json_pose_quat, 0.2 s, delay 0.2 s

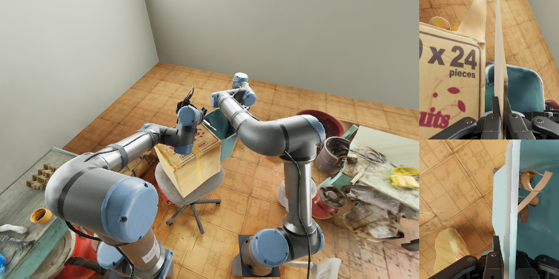R 718 -202 249, -8 11 -99, -59 79 14, 7. L 606 -18 390, 69 -11 -71, 50 -65 58, 4. Camera -109 -67 1075, 64 0 -77, -1 -100 -1
{"right": {"position": [0.718, -0.202, 0.249], "rotation": [0.021, 0.314, -0.947, -0.065], "gripper": 0.007}, "left": {"position": [0.606, -0.018, 0.390], "rotation": [0.202, 0.849, 0.369, 0.320], "gripper": 0.004}}

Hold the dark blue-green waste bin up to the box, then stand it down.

{"right": {"gripper": 0.000}, "left": {"position": [0.579, 0.006, 0.468], "rotation": [0.303, 0.849, 0.354, 0.250], "gripper": 0.000}}
